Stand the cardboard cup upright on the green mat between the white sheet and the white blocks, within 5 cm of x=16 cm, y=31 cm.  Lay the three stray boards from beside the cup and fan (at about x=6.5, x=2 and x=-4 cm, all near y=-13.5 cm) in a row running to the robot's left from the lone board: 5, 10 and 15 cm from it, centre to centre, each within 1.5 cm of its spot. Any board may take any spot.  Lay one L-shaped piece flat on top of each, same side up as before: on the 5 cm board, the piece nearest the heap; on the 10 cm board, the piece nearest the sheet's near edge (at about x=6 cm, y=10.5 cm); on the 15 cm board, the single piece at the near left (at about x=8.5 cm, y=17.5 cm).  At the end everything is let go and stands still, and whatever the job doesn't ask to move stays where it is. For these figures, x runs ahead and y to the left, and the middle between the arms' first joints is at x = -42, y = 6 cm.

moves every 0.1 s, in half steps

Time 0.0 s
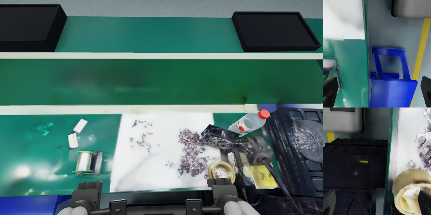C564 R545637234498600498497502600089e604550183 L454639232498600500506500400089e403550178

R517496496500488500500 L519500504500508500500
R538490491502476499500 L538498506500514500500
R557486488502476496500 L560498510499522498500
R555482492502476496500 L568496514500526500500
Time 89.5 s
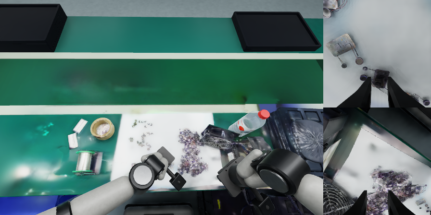C564 R558639253500600499418500443022e591544199 L503665264501600500431501428017e438573214

L500460500
L498428501
L490408507
L487410509499498503513
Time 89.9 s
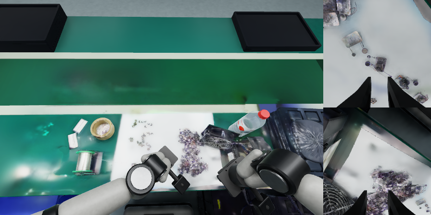C564 R558639253500600499418500443022e591544199 L504652263501600500429501429020e436567213

L490420510501496502513
L491454504499496503508
L492482503
L492494503
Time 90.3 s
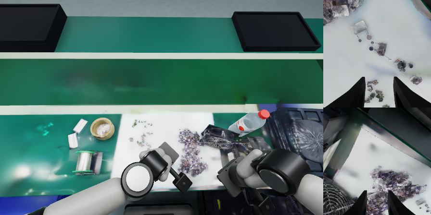C564 R558639253500600499418500443022e591544199 L504644264500600501430501429030e434561213

L494496499
L494496499
L493496500
L494498502
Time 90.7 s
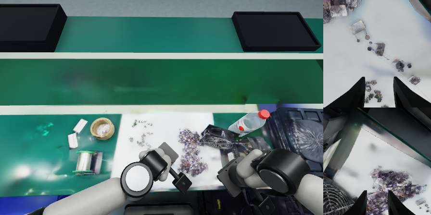C564 R558639253500600499418500443022e591544199 L503645263500600500430500429030e434561213

L497498502
hold
hold
hold
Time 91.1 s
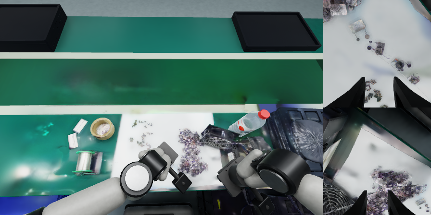C564 R558639253500600499418500443022e591544199 L503644264500600500430500428030e434561213

hold
hold
hold
hold
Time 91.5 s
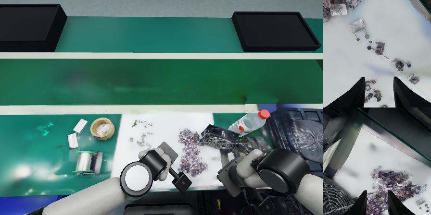C564 R558639253500600499418500443022e591544199 L503644264500600500430500428030e434561213

hold
hold
hold
hold
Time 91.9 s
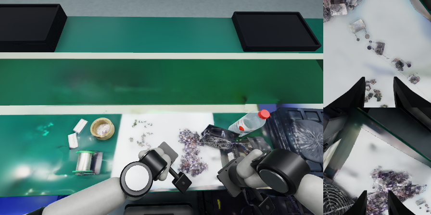C564 R558639253500600499418500443022e591544199 L503644264500600500430500428030e434561213

done
